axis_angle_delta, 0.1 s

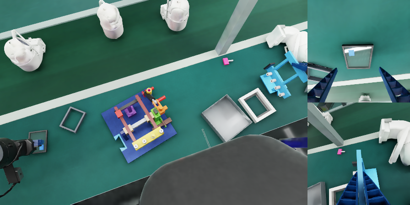R 348 -630 166, 70 19 -69, 0 -96 -26, 10. L 414 437 61, 26 -6 -96, 20 98 -1, 91. Camera 144 23 878, 31 -11 -94, -33 -95 0

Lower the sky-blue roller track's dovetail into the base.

right position: 0.3 0.0 0.4; rotation: -0.08 -1.00 -0.05 0.6; gripper: 0.0
left position: 0.0 0.0 0.0; gripper: 9.2
